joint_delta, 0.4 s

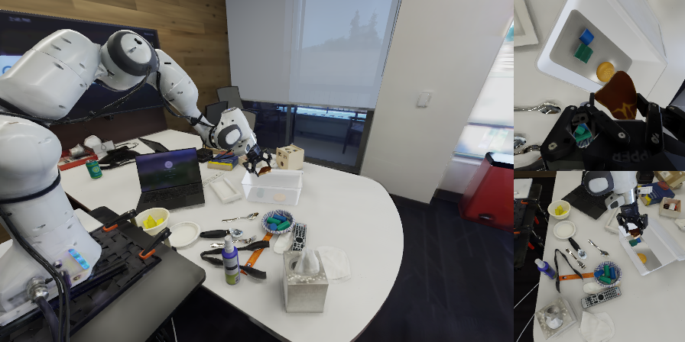R joints 12 52 -25 -99 15 169 112, 730 -175 188, 34 -27 -90, 72 -55 43, 70. Camera -55 -627 654, 75 47 -46, 52 -85 -2

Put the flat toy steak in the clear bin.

R494644446716532403626461
